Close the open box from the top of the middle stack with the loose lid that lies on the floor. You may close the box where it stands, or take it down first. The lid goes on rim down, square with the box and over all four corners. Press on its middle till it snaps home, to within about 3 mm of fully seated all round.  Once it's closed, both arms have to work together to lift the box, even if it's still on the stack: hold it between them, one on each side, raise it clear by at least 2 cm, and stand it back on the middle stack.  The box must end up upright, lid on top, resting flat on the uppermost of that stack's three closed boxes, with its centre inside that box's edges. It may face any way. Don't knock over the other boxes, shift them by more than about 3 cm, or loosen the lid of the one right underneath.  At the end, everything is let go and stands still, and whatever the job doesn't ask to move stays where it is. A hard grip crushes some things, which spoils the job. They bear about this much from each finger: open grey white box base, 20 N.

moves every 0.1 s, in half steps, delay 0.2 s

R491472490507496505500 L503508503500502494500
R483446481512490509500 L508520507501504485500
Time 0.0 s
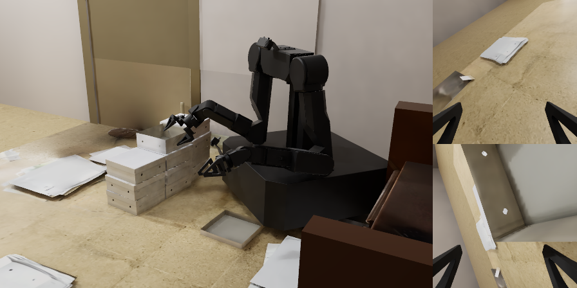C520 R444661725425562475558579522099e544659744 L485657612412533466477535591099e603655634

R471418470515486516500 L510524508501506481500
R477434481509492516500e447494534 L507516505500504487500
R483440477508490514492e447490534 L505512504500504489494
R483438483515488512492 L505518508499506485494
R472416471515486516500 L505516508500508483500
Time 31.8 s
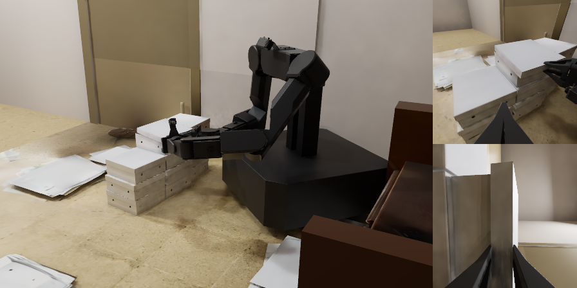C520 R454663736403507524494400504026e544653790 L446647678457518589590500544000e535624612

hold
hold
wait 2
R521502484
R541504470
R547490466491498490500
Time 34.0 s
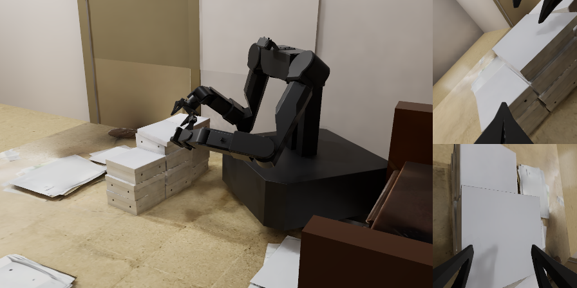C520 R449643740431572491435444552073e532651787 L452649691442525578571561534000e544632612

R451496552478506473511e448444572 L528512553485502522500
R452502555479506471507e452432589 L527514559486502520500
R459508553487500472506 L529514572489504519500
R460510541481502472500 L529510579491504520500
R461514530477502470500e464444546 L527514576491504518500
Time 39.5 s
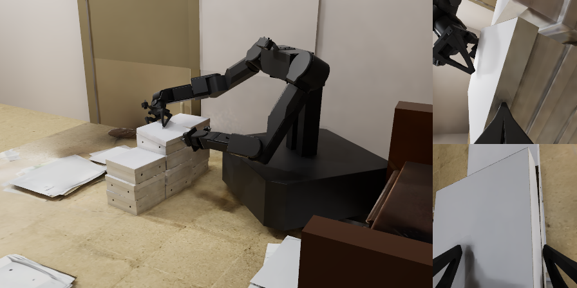C520 R424661760496577436427542555099e496608813 L456666738431521569538592510000e537643645

L492496497
L492496497
L496498499
hold
hold
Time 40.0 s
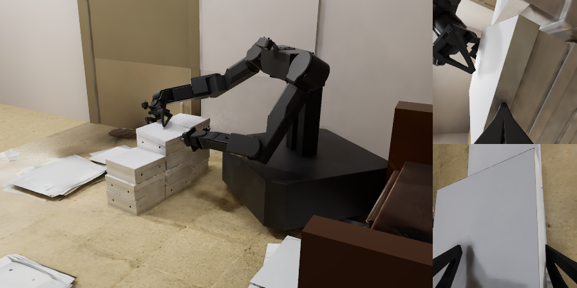C520 R424661759496577436427542554099e496608813 L456666738431521569538592509000e537643645

R501500498 L496498501
R503500497 L495498502
R503500497 L496498501
R503502497
hold
hold
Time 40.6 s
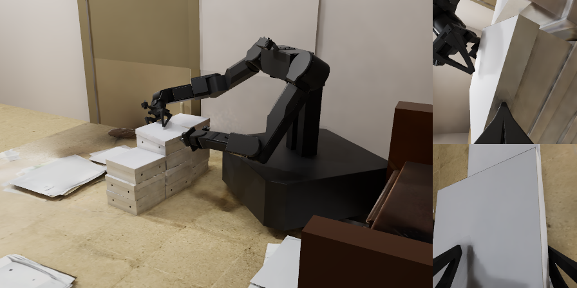C520 R424661759496577436427542555100e496608813 L455666738431521569538592509000e536642645

hold
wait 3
R497506501 L503500499502498501500
R494510504 L507502494
R492512505 L510504495
R489516502 L514508492500498500500
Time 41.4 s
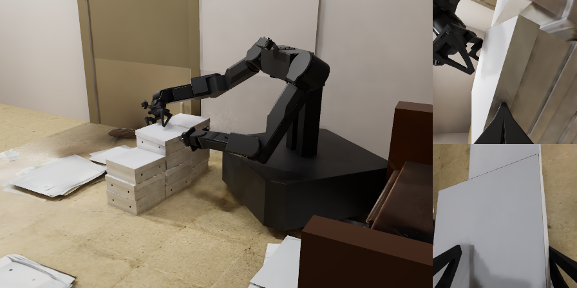C520 R424661759496576436427541554101e496608813 L455665738431521569538592510000e536642645

R487518506 L515510488
R490518509501502496500 L516508491
R491518512 L515516493
R493518514 L512524490
R493520514 L512532490e505502491
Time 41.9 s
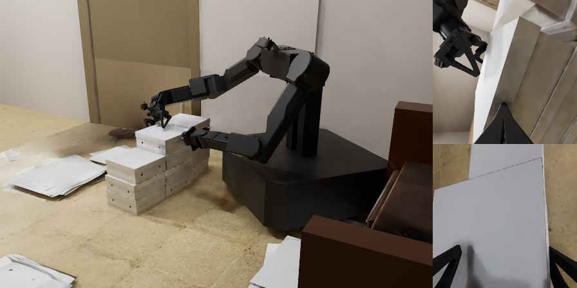C520 R423663758497576435425542552101e494609811 L455665738430520568537592511000e537642645

R493520514 L510538489e503500492
R493514514 L510536489495498496500
R493512514 L504524482495498496500
R493516514 L507518488
R493520514 L505514487
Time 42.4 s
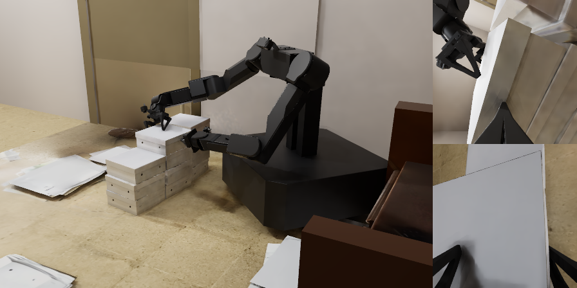C520 R423665758498576435426542552101e494610809 L456667738430519568537592512000e537643646

R493520512 L505514487
R496524516505504498500 L505514487
R500500500500500500500 L500500500500500500500
R500500500500500500500 L500500500
hold
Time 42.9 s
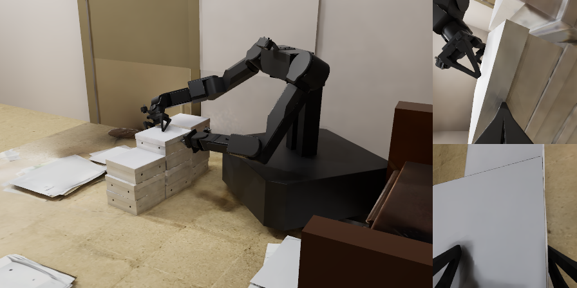C520 R423666757497575434424541550101e493610809 L456668738430520568537592511000e537643646

R498504506
R500506506
R500506506
R498504506
R499504504
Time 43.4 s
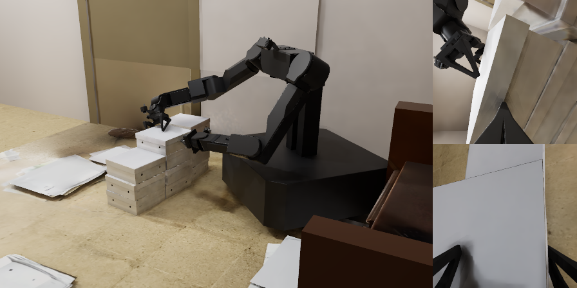C520 R423666757497575434424541550101e493610808 L456668738430520568537592511000e537643645

R501498504 L499506496
R502492505 L498514487498498499500
R503490503 L498516489
R504492506 L496518494
R505494510 L492520497
R505496510 L493518502
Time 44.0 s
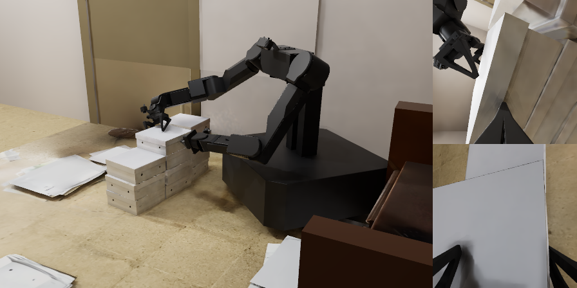C520 R423666756497575434424541550100e493610809 L456669737430520568537592511000e537643645

R503496510 L493508508
R504494508 L491498518
R504494508 L487492523
R504496508 L489490519
R504496508 L490490511e483488506
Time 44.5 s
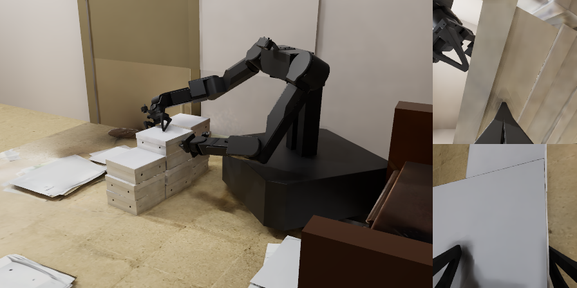C520 R423666757497576435424541551100e494610809 L454673736429522567538592511000e536642646

R503496503 L492490510e484490503
R504496501 L495490509
R504496499 L497490508
R503496499 L497490508
R501498496 L497490508
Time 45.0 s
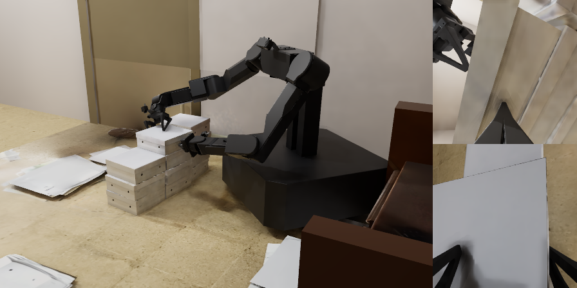C520 R423666758497576435425541552101e494610810 L453673737429522567538592511000e534641647

L497490508
L497490508
L497490508
L499492508
R500488494 L496478505
R497474490 L494464500
R496466488 L494450500
R495462483 L495444496505500504500
R495458479 L493442491505500504500
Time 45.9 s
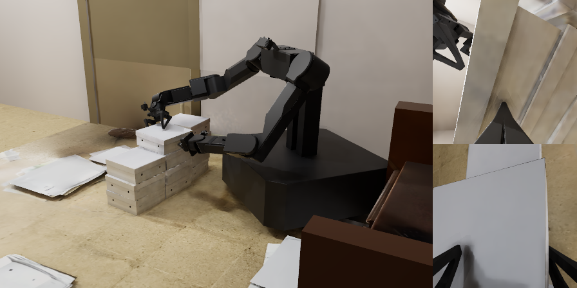C520 R423663759496576435426541553101e495609811 L453672738430524567539591508000e533640647

R495456479 L492442486505500504500
R496470482499496504500 L491454488504500506500
R500484483 L493470491505498504500
R501496485 L495484490
R503498486 L495486490
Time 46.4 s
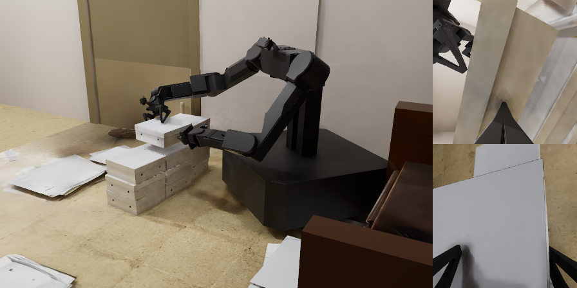C520 R422655758496576435426541553101e495607813 L452664738430523568539592509000e532639644

R503498486 L495486490
R503500486 L495488490
R503498486 L495488490
R503500486 L495488490
R503510486 L495498492
R505522487 L496510492
R506532489 L498522493
R510542491 L503532499
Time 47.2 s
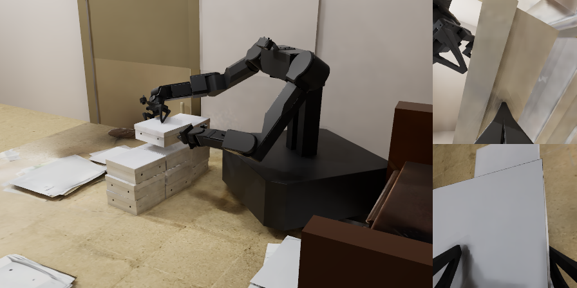C520 R422655758494575435425540552101e495607813 L452663738430522568538592510000e532639645

R511546493 L505532504
R512544496500498494500 L509526510
R508538496 L508518514
R507532494 L509512512
R507530494 L507512511
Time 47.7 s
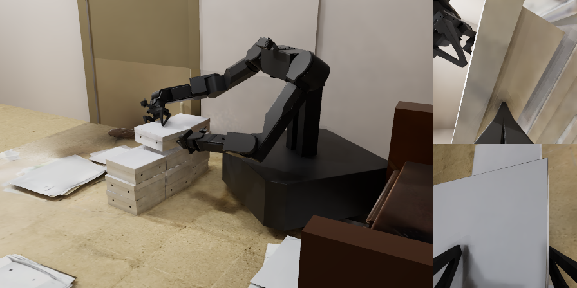C520 R422660758495575434424540551101e495608812 L451669736429522567538592511000e533640646

R507532494 L509512512e495498507
R508536495 L509516512e495498507
R508534495 L507514509
R507528498 L501502504
R507524498 L500496506
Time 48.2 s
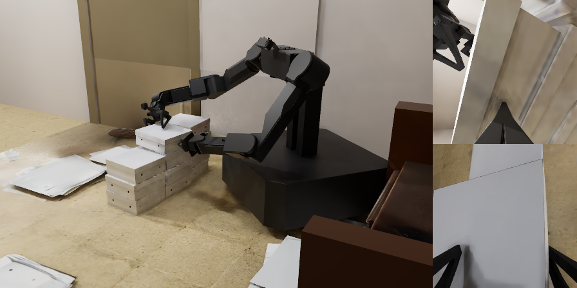C520 R422663757495574433424540550101e494609811 L453673737429522567538592510000e533640647

R507522498 L500496506
R507522498 L500494506
R507522498 L500494506
R507522498 L501494504
R507522498 L501496504
R507522498 L501496504
R507522498 L502496507
R506516496 L502496505
R506514496 L502494507
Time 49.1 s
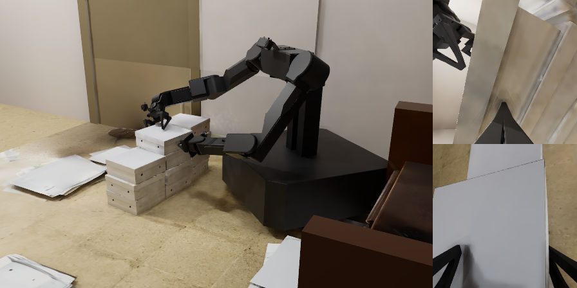C520 R423664758495575434424541551101e494610810 L452673737429522567538592510000e533640647

R498510499 L511494498
R492508505 L521494490
R483504506 L530494483
R475494506 L536500477
R475478516 L537510463
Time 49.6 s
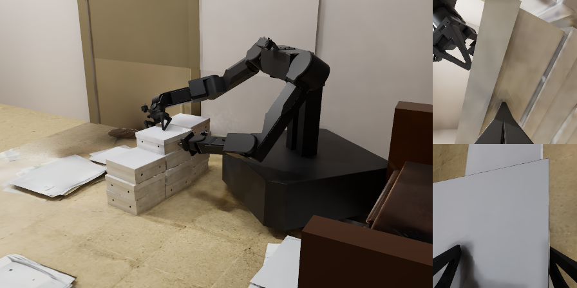C520 R423666759497575434424541550101e494610810 L453671738429521567537592511000e533640646

R477462528502506501500 L539516457
R485438531503506503500 L531498445
R490416533503506503500 L522480440
R497404526502500507500 L512464432
R501410522500500506500 L503454427
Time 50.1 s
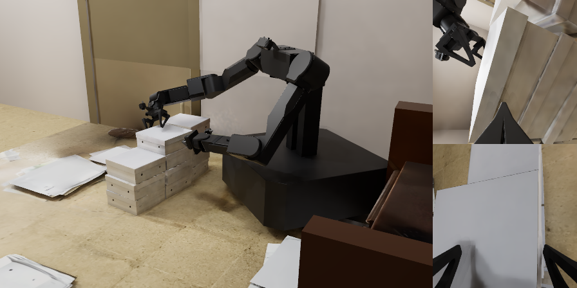C520 R421660760499575434425543550100e492608809 L459667732430521568538592511000e536640638

R499442515e507464528 L499466444
R495472513e503474516 L502490467
R494492515506502500500 L506508483
R488484509 L506512483
R489484507 L506512483
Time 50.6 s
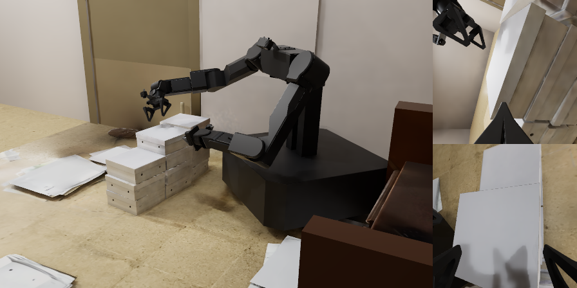C520 R423648762498575434424542550100e495602816 L459659724430520568537592511000e538638630

R491484507 L506512483
R493488506 L504512482
R495492507 L503510486
R496496505 L502504494
hold
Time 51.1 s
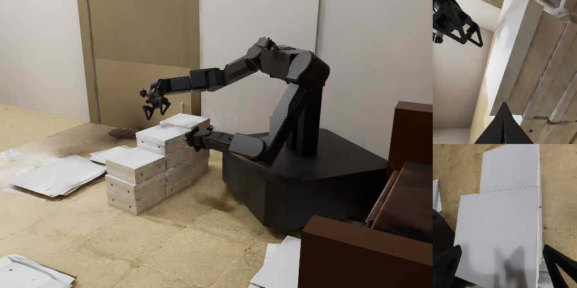C520 R422647763497575434424541550100e495601816 L459660723429520568537592511000e538638628

hold
L503504499
hold
hold
hold
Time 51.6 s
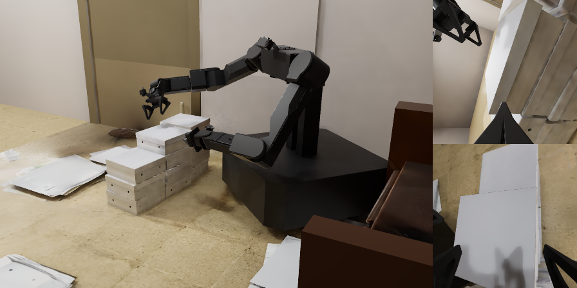C520 R421646763497575434424541551100e495601816 L460661722429521568537592511000e539638628

hold
hold
hold
hold
hold
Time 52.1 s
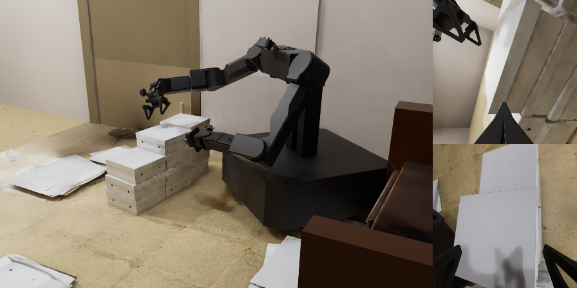C520 R421646763497575434424541551100e495601816 L460661722429521568538592511000e539638628

hold
hold
hold
hold
hold
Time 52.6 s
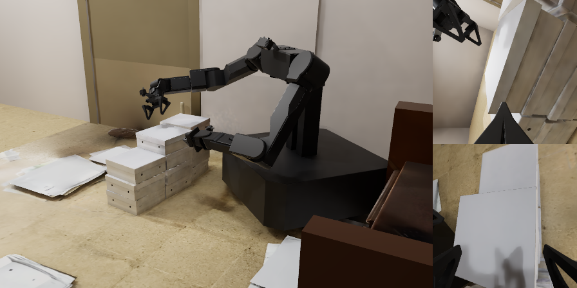C520 R421646763497575434424541551100e495601816 L460661722429521568538592511000e539638628

hold
hold
hold
hold
hold
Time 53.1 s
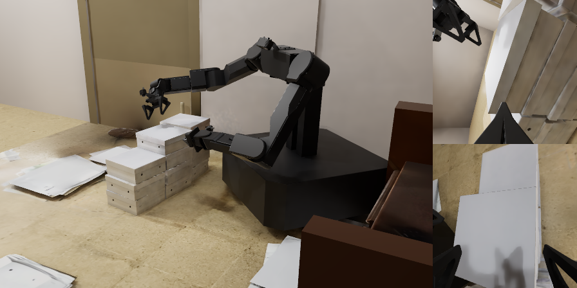C520 R421646763497575434424541551100e495601816 L460661722429521568538592511000e539638628

done
